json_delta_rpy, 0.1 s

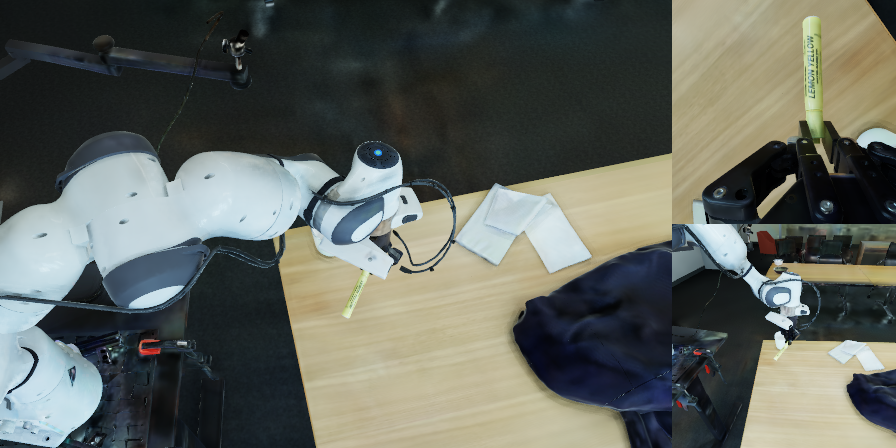R 578 247 176, -1 -8 -100, -85 53 -4, 18. Camera 489 -354 1356, 2 51 -86, 100 -4 0

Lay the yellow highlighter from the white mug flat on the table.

{"arm": {"position": {"x": 1.7, "y": -9.5, "z": -8.3}, "rotation": {"roll": -1.5, "pitch": 0.9, "yaw": 0.4}, "grip": 0.00}}
